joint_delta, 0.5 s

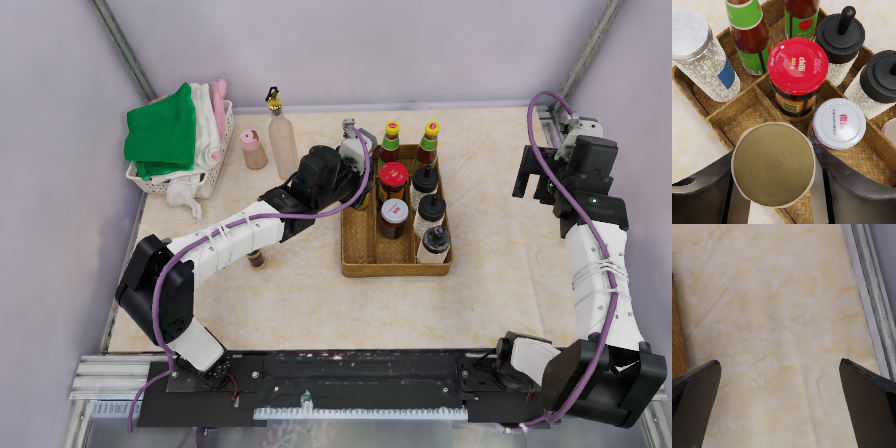R joints -13 64 61 -32 -1 -1, 328 -378 227, 79 -17 -59, -20 -98 0, 87. L joints -42 91 66 1 -2 0, 364 -12 200, 69 -60 -40, -65 -76 -1, 37. Camera -175 13 952, 50 4 -87, 1 -100 -4

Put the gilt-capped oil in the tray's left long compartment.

R500500500500500500501 L497513484505497493463
